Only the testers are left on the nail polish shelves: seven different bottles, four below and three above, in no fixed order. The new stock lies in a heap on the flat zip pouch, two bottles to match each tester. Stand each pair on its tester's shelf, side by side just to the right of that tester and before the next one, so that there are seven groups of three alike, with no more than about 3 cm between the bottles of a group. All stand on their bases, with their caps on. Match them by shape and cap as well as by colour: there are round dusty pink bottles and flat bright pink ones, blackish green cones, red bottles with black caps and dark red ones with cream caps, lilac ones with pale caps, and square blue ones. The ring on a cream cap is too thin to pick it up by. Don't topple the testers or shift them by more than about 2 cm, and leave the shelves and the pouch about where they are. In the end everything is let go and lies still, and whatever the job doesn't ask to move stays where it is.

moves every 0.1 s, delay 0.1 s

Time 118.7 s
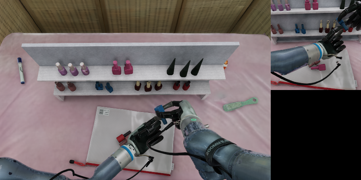C568 R520656297417532546555561557026e551545244 L521661291552437558534577554026e420625248

L508495502
L504498501
Le503495504
L500499500500500500470e503495505
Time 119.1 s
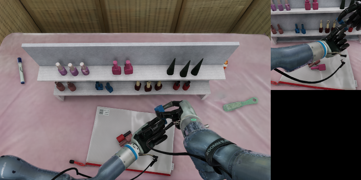C568 R520656297417532546555561557026e551545244 L523659291551437558535577553026e422625249

L500500499500501501470
L500500500500500500492
L500501500500500500493
L500501500500500500493
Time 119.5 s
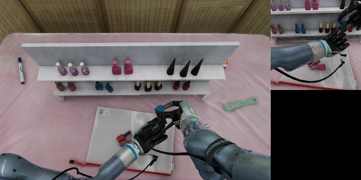C568 R520656297417532546555561557027e551545244 L523659291552437558535577553013e423624250

L500500500499500500493
hold
hold
hold
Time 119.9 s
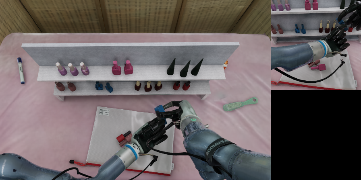C568 R520656297417532546555561557027e551545244 L523659291552437558535577553013e423623251

hold
R500500500500500500525
R499500500500500500525
R500500500500500500519
R500500499500500500506
